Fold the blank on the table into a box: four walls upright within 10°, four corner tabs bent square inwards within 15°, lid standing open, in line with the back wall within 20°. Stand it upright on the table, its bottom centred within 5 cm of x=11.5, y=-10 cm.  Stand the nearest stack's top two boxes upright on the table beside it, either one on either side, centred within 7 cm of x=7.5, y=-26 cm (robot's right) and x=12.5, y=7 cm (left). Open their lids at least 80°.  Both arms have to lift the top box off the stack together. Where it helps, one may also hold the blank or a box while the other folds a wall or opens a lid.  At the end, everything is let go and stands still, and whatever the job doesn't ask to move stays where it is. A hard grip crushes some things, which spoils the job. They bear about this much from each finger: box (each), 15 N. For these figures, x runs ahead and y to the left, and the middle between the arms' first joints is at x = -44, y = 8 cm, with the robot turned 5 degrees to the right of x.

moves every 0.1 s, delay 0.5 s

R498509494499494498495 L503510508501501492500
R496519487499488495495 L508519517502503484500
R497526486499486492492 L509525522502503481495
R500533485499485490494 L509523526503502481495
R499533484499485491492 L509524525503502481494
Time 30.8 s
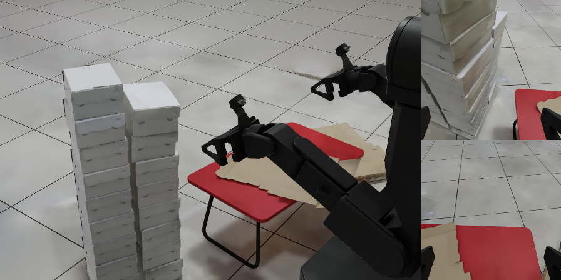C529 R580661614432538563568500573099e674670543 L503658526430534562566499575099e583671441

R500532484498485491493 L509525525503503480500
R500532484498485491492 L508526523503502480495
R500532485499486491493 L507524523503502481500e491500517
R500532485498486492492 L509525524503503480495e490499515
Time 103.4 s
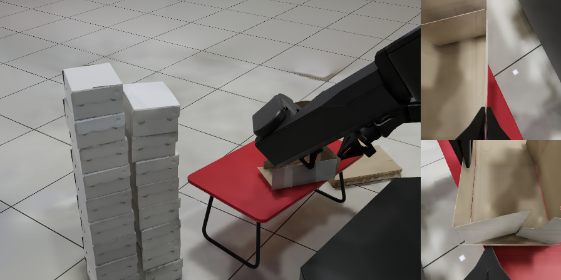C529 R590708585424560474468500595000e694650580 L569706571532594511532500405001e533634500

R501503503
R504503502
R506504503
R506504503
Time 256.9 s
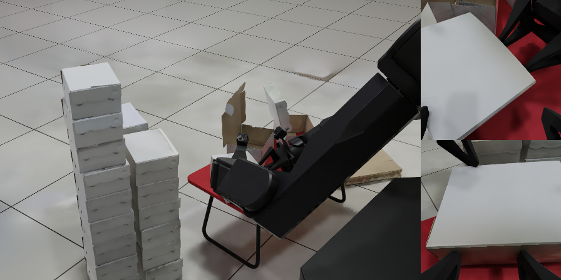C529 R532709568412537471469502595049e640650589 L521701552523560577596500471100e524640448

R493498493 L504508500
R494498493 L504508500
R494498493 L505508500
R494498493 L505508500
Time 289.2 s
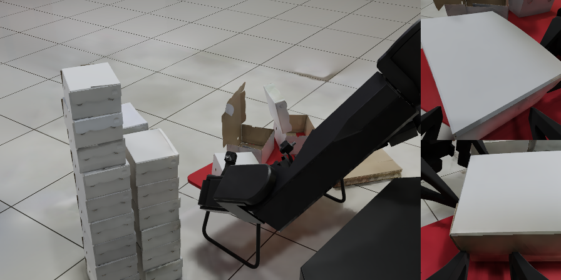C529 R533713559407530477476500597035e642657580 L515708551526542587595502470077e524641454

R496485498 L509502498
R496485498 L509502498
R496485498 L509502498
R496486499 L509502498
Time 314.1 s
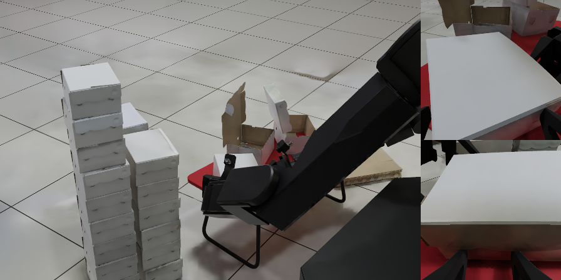C529 R531715564406528483482501598039e639656580 L515707554524529593597502474097e526643456

R500501498 L513506502
R500500498 L513505502
L512505502
L512505502
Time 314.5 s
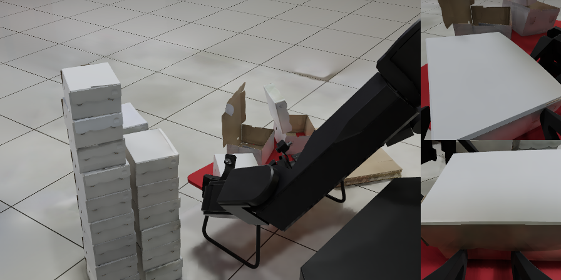C529 R531715564406528483482501598039e639656580 L515707554524529593597502474097e526643456

L512505502
L512505502
L512504502
L513504502
L512504502
L512504502
L512504502
L512504502
L512504500499505499500
L512504498499508499500
L512504498499510499500
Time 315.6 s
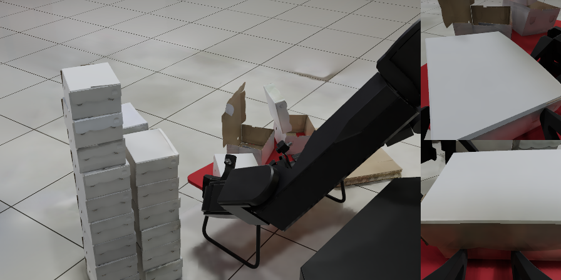C529 R531715564406529483482500598039e639656580 L515707554524529593597502474097e526643456

L512504498499510499500
R499495498507499502500 L512505500498507498500
R498490498513497503500 L512505501498504498500
R499486496515497503500 L513504502499503498500
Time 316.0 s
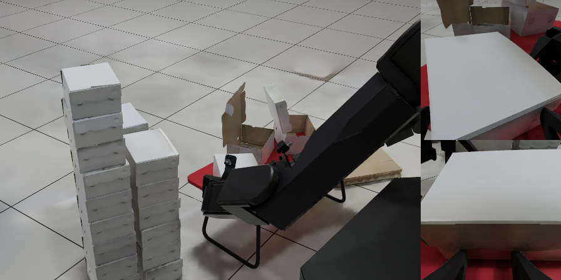C529 R531715564406529483482500598039e639656580 L515707554526528592596503472097e526643457

R499482497516498504500 L513503503500503498500
R497482495510499505500 L511503503
R496481492509499505500 L510503503
R494479491513499504500 L508503502
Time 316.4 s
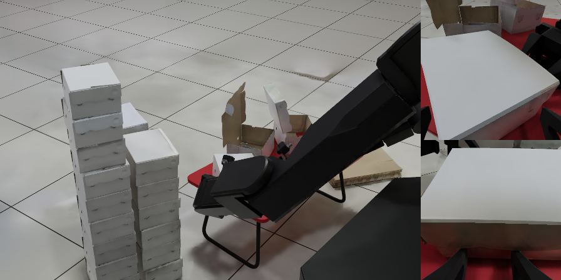C529 R531716564406530485481492598039e639656580 L515707552533529590594503465097e523640460

R495480491509499504500 L509503502
R494478491509499504505 L508503502
R494478492514500503505 L509502502
R493479491508499504500 L508502502
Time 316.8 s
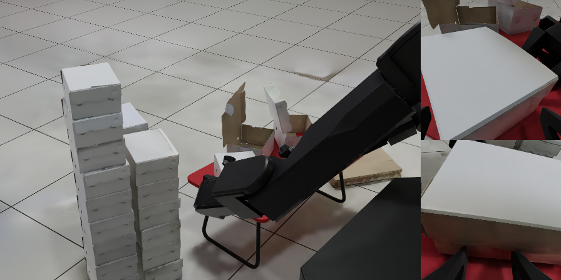C529 R532715566406534490480472594039e641656581 L516707553534528590593502464098e524641461

R493482489500498505500 L508502502
R493484491498498505500 L509502502
R494485491498498505500 L509502502
R494485491498499505500 L509502502
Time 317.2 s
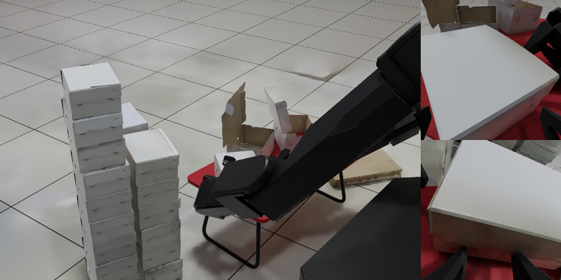C529 R532714566407536499481454587041e641656581 L516707553534528590593502464098e524641461

R493485492498499504500 L509502502
R493485492498499504500 L509502502
R493485492498499504500 L509501502
R493485492498498504500 L509501502
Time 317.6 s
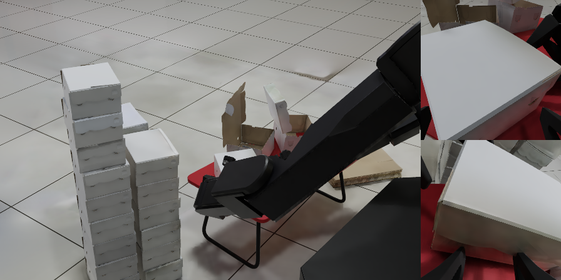C529 R532713566407536501481449584043e641656582 L516708553534529590593502464098e524641461

R493485492498498504500 L509501502
R493485493498499505500 L509501502
R493484494498499505500 L509501502
R493485493498498504500 L509501502
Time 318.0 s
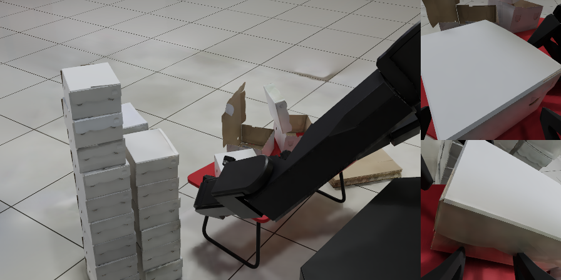C529 R532712565407536501481449584043e641656581 L516708553534529590593502464098e524641461

R493485493498499504500 L509501502
R493485494498499504500 L509501502
R493485494498499504500 L509501502
R493484494505500504505 L510502502
R493484494511500503505 L512502502
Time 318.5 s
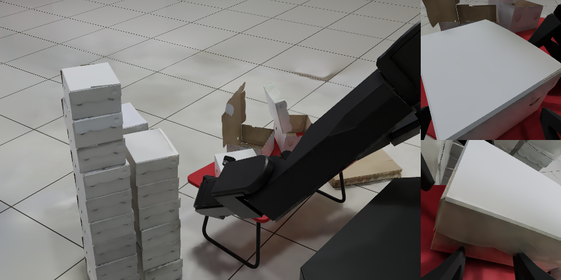C529 R532712565407536501481449584043e641656581 L516708553534529590593502464098e524641461

R493484491512500502507 L511502502
R492484491513500501505 L511502502
R490483490512501501509 L509502501
R489482489512501501507 L508501501
R487479488512498501512 L507501501
R486478487512495502509 L507501500
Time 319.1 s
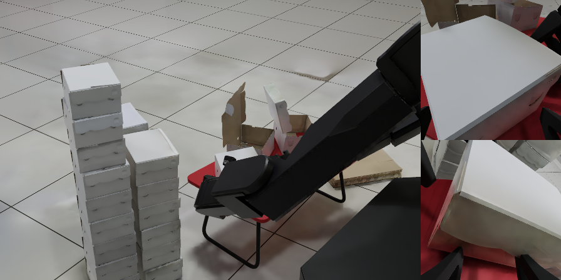C529 R533712566407537507481440578047e641656581 L517708553534529589593502464098e524641461

R486478488506495504506 L507501500
R487480487500496505500 L508500500
R488482487498497504500 L509500501
R488482487498497504500 L509500501
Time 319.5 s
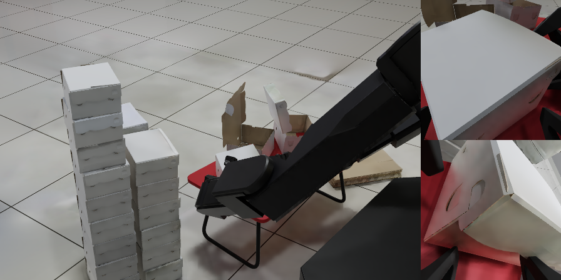C529 R534712566410540519481425564057e640656581 L517708553535529589593502463098e524641461

R488482487498496505500 L508500501
R488483487498496505500 L508500500
R489483488498497504500 L509500500
R489483488498497504500 L509500501
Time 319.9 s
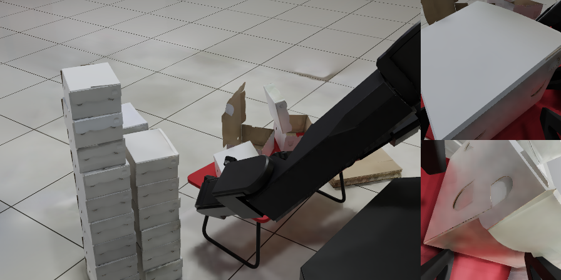C529 R533710567410538522479420556064e638655582 L517708553534529589593502464098e524641461

R489483488498497504500 L509500501
R489483488498497505500 L509500501
R489484488498497505500 L509500501
R489484488498496504500 L509500501
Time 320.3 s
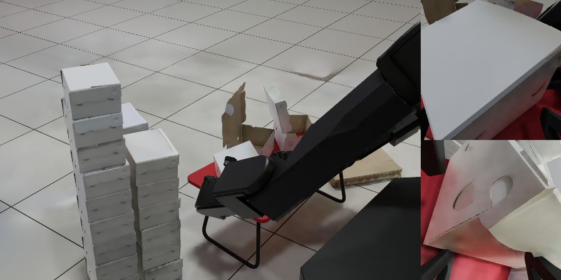C529 R533710567410538522479420556064e638655582 L517708553534529589593502464098e524641461

R489484488498496504500 L509500501
R489483488498497505500 L509500501
R489483488498497505500 L509500501
R489484488498497504500 L509500501
R489484488498497504500 L509500501
R500500500500500500500 L500500500500500500500
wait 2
R499499499
R500499499497492502500
R502498499495485502500
R503497503493484502500
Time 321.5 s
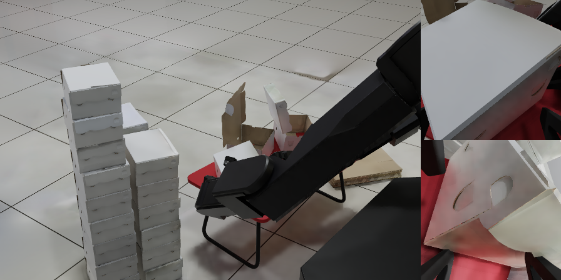C529 R533710567410539522479420556064e638654582 L517708553534529589593502464098e524641461

R502494504492484503500
R502496505488489502495
R502498507485494501495
R502498508483499501492
R502498509482501500492
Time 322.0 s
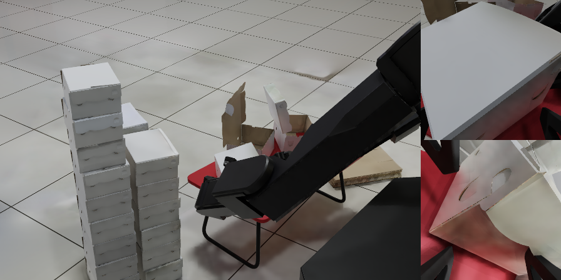C529 R534711565408538507472422556064e639653585 L517709553534530589593502464098e524641461

R502499510482503500492 L500498501
R503501510483505500492
R503501509490505499494 L499498501
R503502505497503499500 L498498501
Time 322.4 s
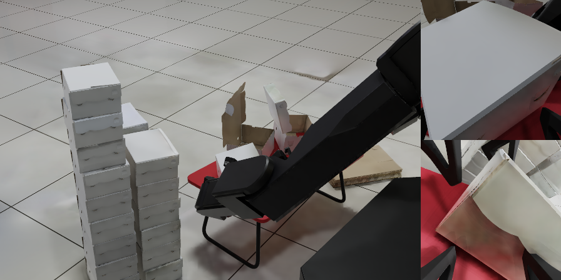C529 R534710564407535486465431563060e640650589 L517709553534530589593502464098e524641461

R504503501 L496499500
R504503501 L496498500
R504503501 L496499500
R504503501 L496499500
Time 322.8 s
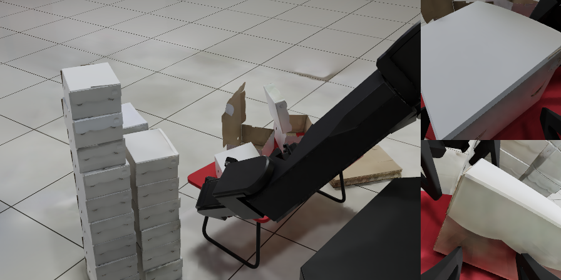C529 R534708566407529479466449579046e641650589 L518709553535530589593501463098e524641461

R503503501 L496499500
R502501502 L496499500
R501500502 L495499499
R501500502 L496500499
L497500498
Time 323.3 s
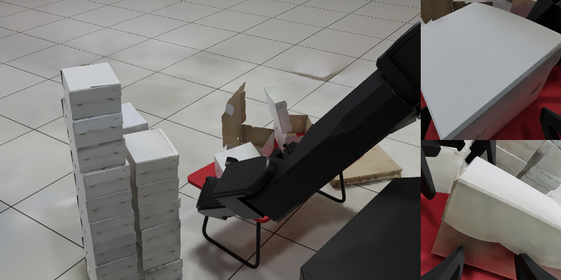C529 R534709567407530480467450580045e641650589 L518709553535530589593501463097e524641461

L497501498
L497500498
L491500497
L486500495500498500500
L489498491499497500500
L493495490499496501500
L501493492
L504497492
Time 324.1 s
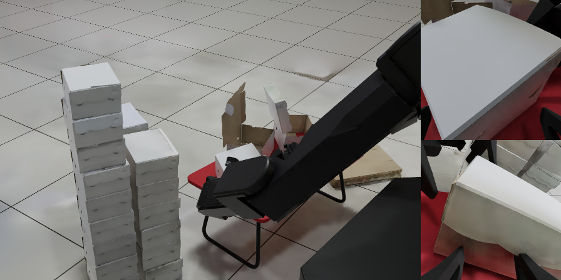C529 R534709567407530480467451581045e642650589 L518709553535529589593501463097e524641461

R498499499500503500500 L506501496
R497499499500506500500 L504499499
R497497496499506501500 L504500500
R496496493499505501500 L505501500
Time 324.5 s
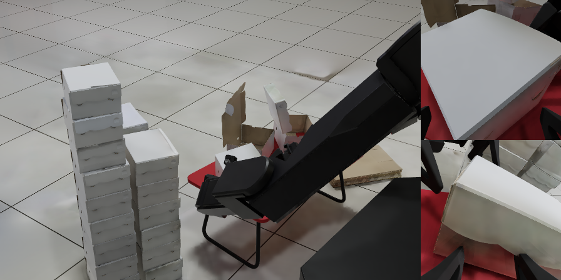C529 R534709566407530480467451581045e642651589 L517707553533529590593502465097e524641460

R494495492499503501500 L503501500
R494492492505502502500 L502500499
R494489494512502501500 L502500499
R494490489509499501500 L502500499
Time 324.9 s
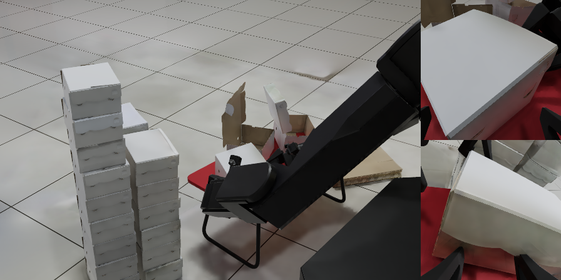C529 R535710568406531486471451582045e643651588 L520707553533530590594502465097e525642457

R495488488508499502506 L503501498
R495488492513501502506 L504501498
R495490491508500502500 L504501498
R496493490 L503501498
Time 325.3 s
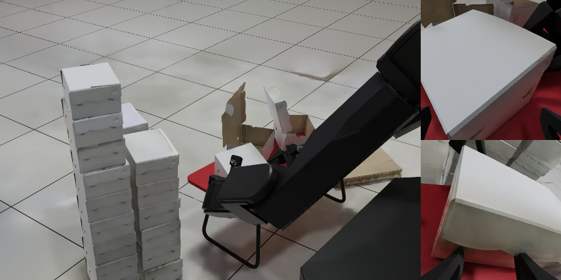C529 R535709569406533495477447581045e644653586 L520708553532530590594503466097e525643456

R495493493 L502501499
R494492494 L502501499
R494492494 L502501499
R495493494 L502501499
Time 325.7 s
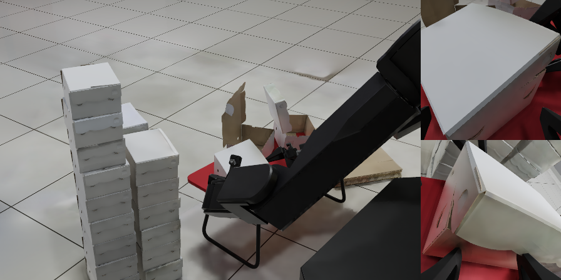C529 R534707568406533502479435573049e644653586 L520707553531529590594503467097e525643456

R496494494
R496495496
R496496496
R496496497
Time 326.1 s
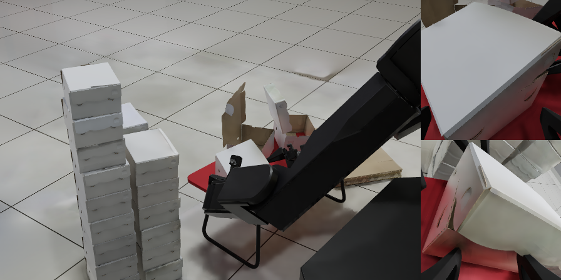C529 R535707567406533502479435573050e644653586 L520707553531529590594503467097e526643456

R496496497
R496497497
R497497497
R497497498
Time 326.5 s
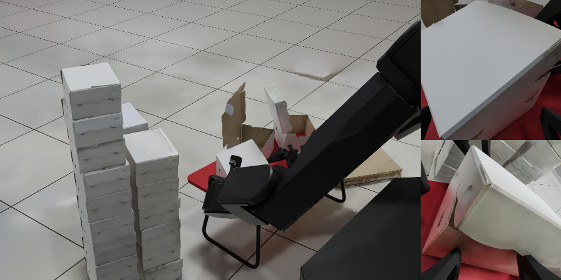C529 R535707566406533501478435573050e644653586 L520707553531530590594503467097e526643456

R497497498 L502500501
R497497498 L502500501
R497497498 L502500501
R497497498 L502500501
R497497498 L502500501
R497497498 L502500501
R497497498 L502500501
R497497498 L502500501
R497497498 L502500501
R497498498 L502500501
R497495498507500500507 L502500501
R497492498514500500507 L502500501
R496490497515497500514 L502500501
R494488501516494500510 L502500501
R493488506515493500517 L501500502
R495488511513493500512 L502500501
R497489516510496500507 L502500501
R497490519509495501514 L502500501
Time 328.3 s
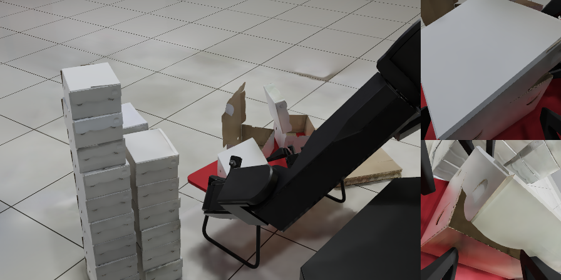C529 R535706564406533505477426564057e643653586 L520708552531530590594502467097e526643456

R496490518509492501513
R496491519508493500508
R498495519505498500500
R499496520503502501500
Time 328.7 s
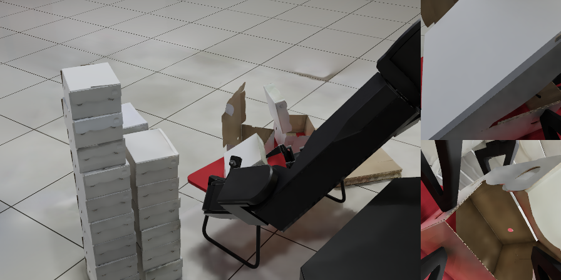C529 R533703560406533498470417547076e639650588 L520707552531530590594502467097e526643456

R500497520503503500500
R499497520503503500500
R499497520503503501500
R499497520503503501500
